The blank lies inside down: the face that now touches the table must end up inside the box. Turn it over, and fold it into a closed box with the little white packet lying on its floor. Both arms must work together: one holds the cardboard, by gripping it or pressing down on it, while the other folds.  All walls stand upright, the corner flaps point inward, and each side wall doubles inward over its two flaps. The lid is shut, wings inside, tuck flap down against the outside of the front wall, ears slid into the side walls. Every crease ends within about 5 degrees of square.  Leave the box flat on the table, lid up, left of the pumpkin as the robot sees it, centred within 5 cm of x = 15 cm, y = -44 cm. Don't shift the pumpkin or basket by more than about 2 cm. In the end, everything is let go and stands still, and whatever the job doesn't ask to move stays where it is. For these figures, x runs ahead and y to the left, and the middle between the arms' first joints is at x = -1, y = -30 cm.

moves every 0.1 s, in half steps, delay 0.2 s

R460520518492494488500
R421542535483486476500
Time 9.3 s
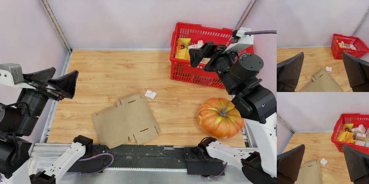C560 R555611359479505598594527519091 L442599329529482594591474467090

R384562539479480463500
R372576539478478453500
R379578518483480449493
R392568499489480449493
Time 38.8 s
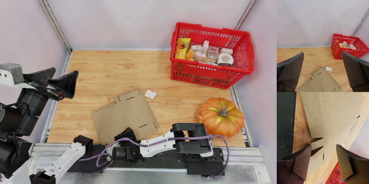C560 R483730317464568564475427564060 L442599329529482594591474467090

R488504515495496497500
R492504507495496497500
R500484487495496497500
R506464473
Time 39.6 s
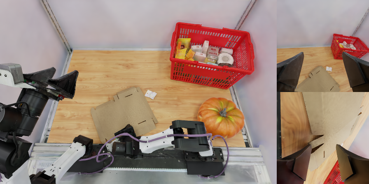C560 R486731320467570564472428564060 L442599329529482594591474467090

R500434456503488528500
R497446467506490530500
R497458473508490529500
R506466475509490527500
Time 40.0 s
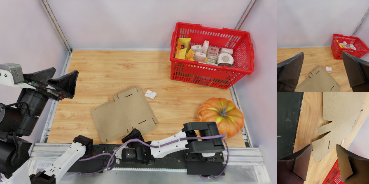C560 R491728314459568561470427561060 L442599329529482594591474467090

R496460476508490525500
R482452479507492527500
R481450481507492527500
R489456480506492525500
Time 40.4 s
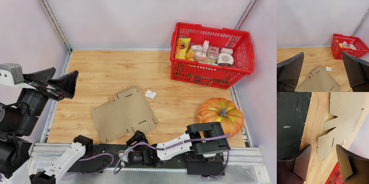C560 R496730312455565561471425559060 L442599329529482594591474467090

R493458479508492523500
R491458480506492523500
R489458480505492521500
R487460481505494520500
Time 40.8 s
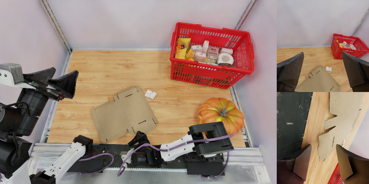C560 R497730311451562561473423557060 L442599329529482594591474467090

R484460484503494516500
R482460485503496516500
R482460485503496514500
R482460485503496514500
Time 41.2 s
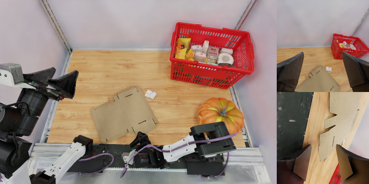C560 R498730310448561561474422556060 L442599329529482594591474467090

R483460487503496514500
R484464489502496512500
R488474496503498509500
R493488498
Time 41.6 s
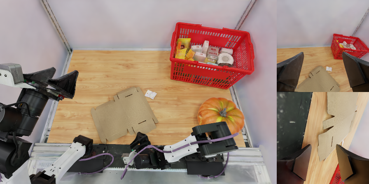C560 R496727309445558560476420556060 L442599329529482594591474467090

hold
hold
hold
hold
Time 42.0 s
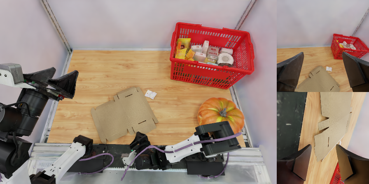C560 R496725309443556560478419555060 L442599329529482594591474467090

R494508508497500497500
R491512518494498494500
R487516525489496491500
R484520527486494490500
R483518518487494492500
R482520504490492495500
